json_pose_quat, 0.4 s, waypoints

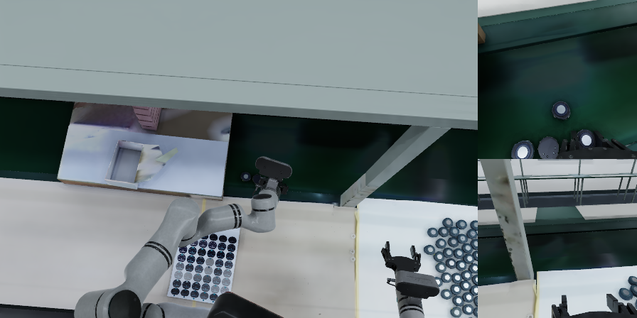R 421 -329 118, 79 21 -58, 26 -97 1, 64. L 483 63 10, 47 3 -88, 8 -100 1, 29. Camera 112 18 1459, 26 12 -96, 41 -91 0
{"right": {"position": [0.421, -0.329, 0.118], "rotation": [0.055, -0.882, -0.119, -0.453], "gripper": 0.064}, "left": {"position": [0.483, 0.063, 0.010], "rotation": [0.007, -0.970, -0.039, -0.242], "gripper": 0.029}}

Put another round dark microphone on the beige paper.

{"left": {"position": [0.478, 0.064, 0.027], "rotation": [0.007, -0.970, -0.038, -0.241], "gripper": 0.018}}
